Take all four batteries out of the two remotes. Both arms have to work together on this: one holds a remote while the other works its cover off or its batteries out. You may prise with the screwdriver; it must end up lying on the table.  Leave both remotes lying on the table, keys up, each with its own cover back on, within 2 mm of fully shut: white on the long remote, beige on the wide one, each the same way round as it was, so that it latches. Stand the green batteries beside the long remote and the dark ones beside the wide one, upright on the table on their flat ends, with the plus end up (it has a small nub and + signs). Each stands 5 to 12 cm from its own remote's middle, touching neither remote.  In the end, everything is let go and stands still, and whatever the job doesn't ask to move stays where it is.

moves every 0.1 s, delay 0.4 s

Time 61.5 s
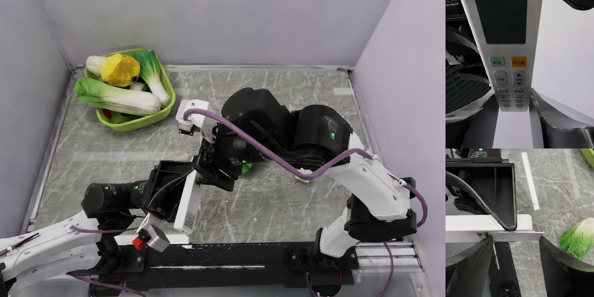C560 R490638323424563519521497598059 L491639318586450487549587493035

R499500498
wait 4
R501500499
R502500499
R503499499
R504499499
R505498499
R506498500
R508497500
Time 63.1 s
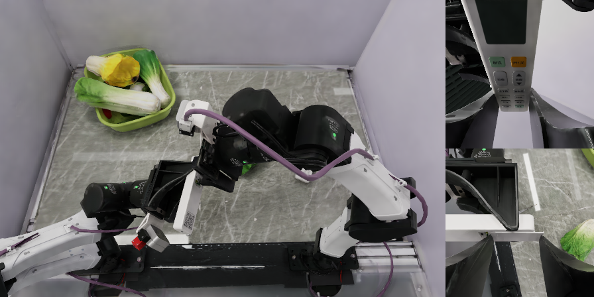C560 R490637322424562517520498598059 L491638317586450487549587493035

R516495504
R514496503
R513497503
R511498504
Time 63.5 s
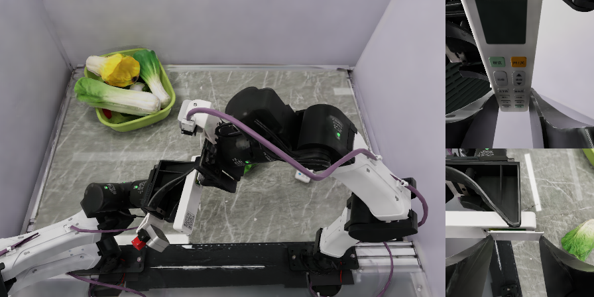C560 R491636321423562516519498598059 L491638317586450487549587493035

R511498504
R510497505
R510497505
R509497504
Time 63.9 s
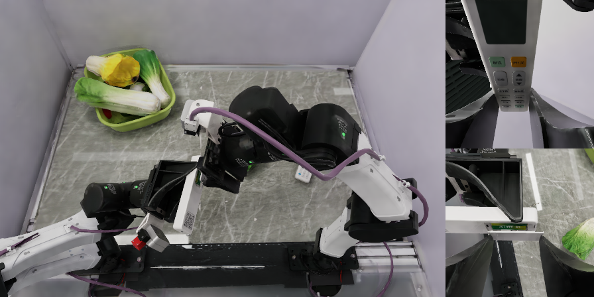C560 R492636321424563515519499598059 L491638317586450487549587493035

R507497503
R505497501
R504497500
R503497500
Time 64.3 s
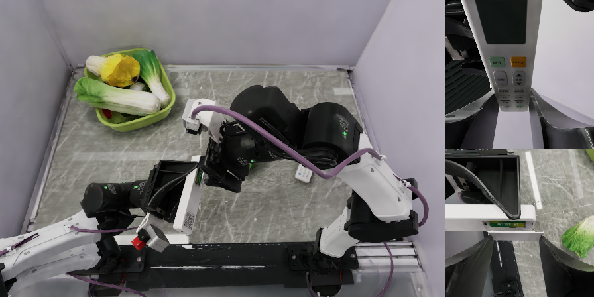C560 R493636322424563516520499598059 L491638317586450487549587493035

R502497500
R501498500
hold
hold
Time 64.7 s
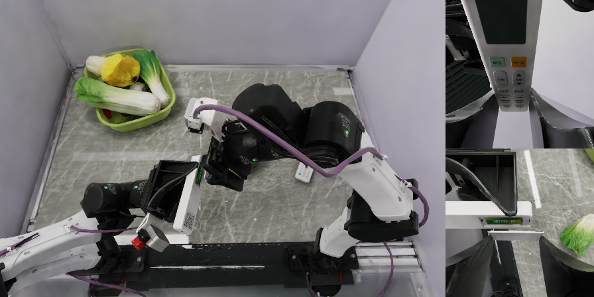C560 R494636322425564517520498598059 L491638317586450487549587493035

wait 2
R511494495
R522487489
R522501507497507495500
R517521527495514489500
R510547548492520482500
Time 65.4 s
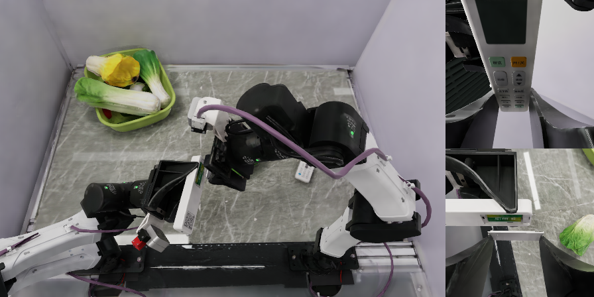C560 R495635322424563517520498598059 L491638317586450487549587493035

R505561560490524478500
R505569563488524477500
R508569563488524478500
R517567560487524480500
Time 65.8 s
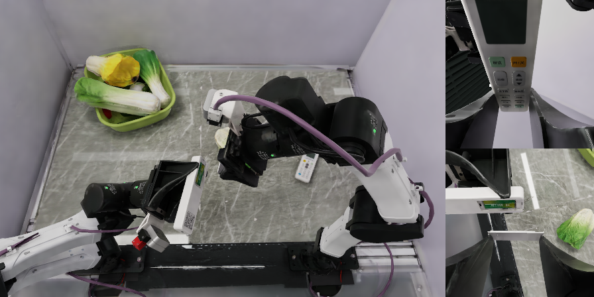C560 R502634327427565523528498596059 L491638317586450487549587493035

R522563558488524483500
R520567550488521483500
R517573543487518482500
R500580523486509481500
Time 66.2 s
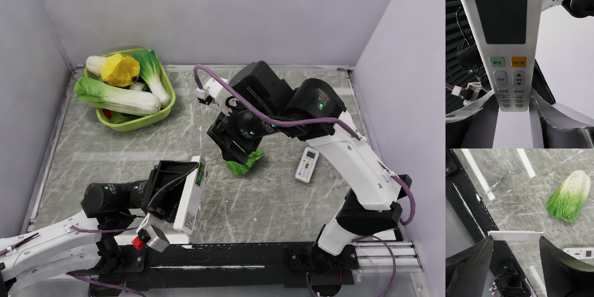C560 R505651344447580529548500588059 L491638317586450487549587493035

R487584507485503481500
R478585489485497481500
R475584478486493481500
R478583468487491480500
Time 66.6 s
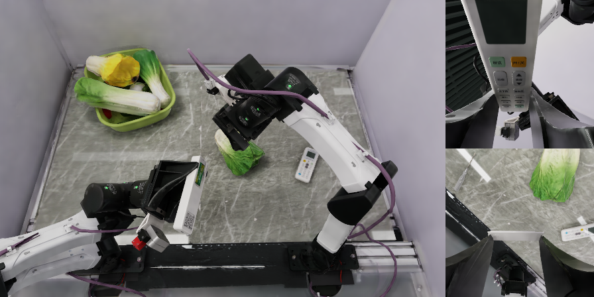C560 R513672360471592525566500575059 L491638317586450487549587493035

R483582464488490480500
R492580462489491479500
R499579460490491479500
R504573463492493480500
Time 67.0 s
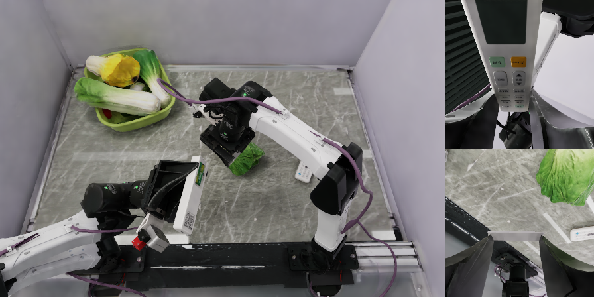C560 R507694357485598511562501578059 L491638317586450487549587493035

R508568467494494482500
R509559478497497487500
R510553486499499490500
R509543492500500493500
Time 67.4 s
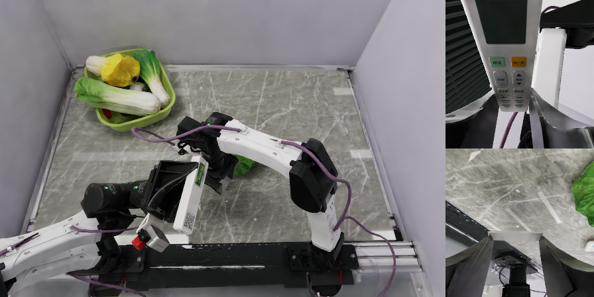C560 R503716346502600499552500585059 L491638317586450487549587493035

R508536494500500494500
R508526494500500494500
R510518493500500494500
R511512492499500493500
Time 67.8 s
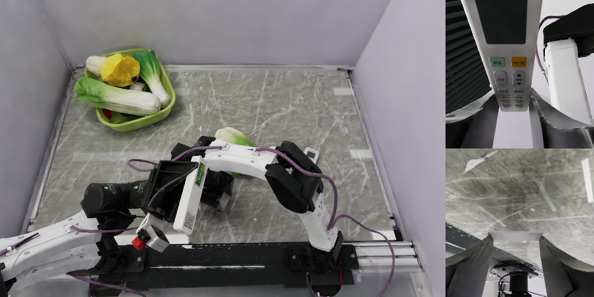C560 R503733340511599495548499588059 L491638317586450487549587493035

R513510491499500492500
R514509490498500492500
R514509490498500492500
R513509490498500492500
